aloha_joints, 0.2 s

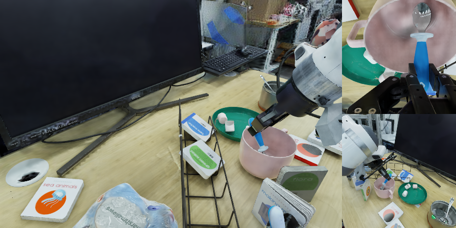R joints -22 5 17 -146 -91 176 94, 504 27 110, 47 -10 -88, 17 98 -1, 23. Camera 351 502 432, 57 -62 -54, -72 -69 3
[-0.379, 0.091, 0.290, -2.540, -1.596, 3.076, 1.645, 0.26]

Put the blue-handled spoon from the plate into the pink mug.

[-0.379, 0.129, 0.291, -2.520, -1.715, 3.089, 1.752, 0.00]
